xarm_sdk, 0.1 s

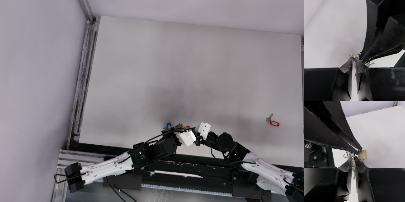R 174 58 203, 30 95 -13, 95 -30 -3, 1. L 183 78 218, 68 -59 -42, -73 -60 -33, 3. Camera 11 173 1369, 23 3 -97, 11 -99 0
right.set_servo_cartesian([173.5, 58.1, 203.4, -169.1, -82.3, 61.5])
right.set_gripper_position(13)
left.set_servo_cartesian([182.6, 78.5, 218.1, -142.2, -57.5, -83.6])
left.set_gripper_position(34)

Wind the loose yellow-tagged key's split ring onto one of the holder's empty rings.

right.set_servo_cartesian([180.0, 55.2, 203.4, -177.3, -82.2, 67.7])
right.set_gripper_position(0)
left.set_servo_cartesian([180.7, 80.4, 213.2, -143.6, -56.5, -82.7])
left.set_gripper_position(0)
